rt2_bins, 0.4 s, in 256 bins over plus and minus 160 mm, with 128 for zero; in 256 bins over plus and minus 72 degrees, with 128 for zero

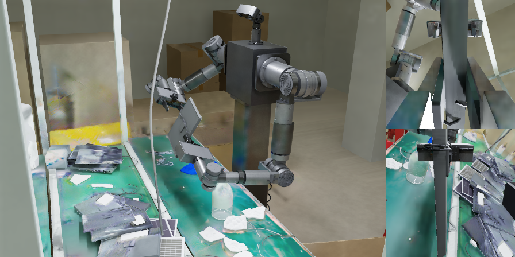R 382 -55 346, 5 95 -30, 92 7 39, 80. L 388 131 280, -4 -95 30, 92 8 38, 11. Camera 951 1735 944, -32 -88 -34, -94 35 0

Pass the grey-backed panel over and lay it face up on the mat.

0 128 139 124 128 128 128 1 128 128 128 128 128 128 255
